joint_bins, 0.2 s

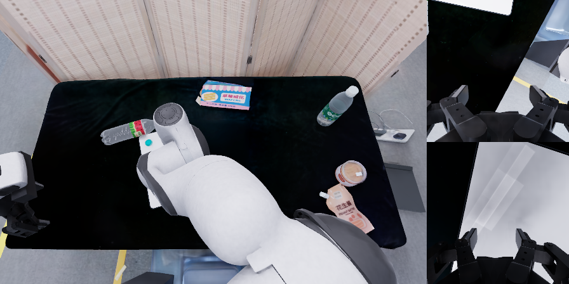R joints 41 34 -4 -108 4 144 132, 516 136 60, 3 3 -100, -59 81 1, 56. L joints 18 -41 10 -153 7 111 37, 284 409 308, -3 -2 -100, -86 -51 3, 85. Camera 245 -6 859, 39 4 -92, 8 -100 -1

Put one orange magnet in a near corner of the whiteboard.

124 117 127 110 129 134 122 168 128 128 128 128 128 128 128 255
